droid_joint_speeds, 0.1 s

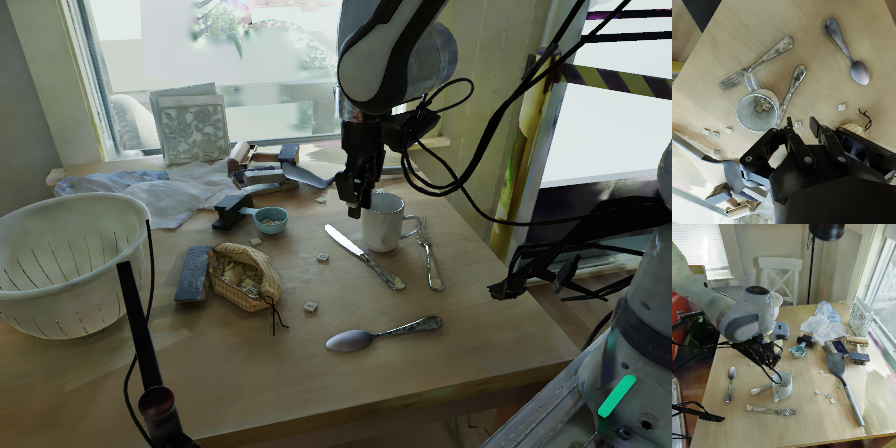R joints -2 7 8 -142 -3 150 -11, 474 54 130, 0 1 -100, -35 94 1, 37. Camera -61 539 558, 65 -53 -54, -63 -78 0

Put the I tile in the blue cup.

[0.19, 0.16, 0.07, -0.04, -0.13, 0.20, 0.32, 0.57]
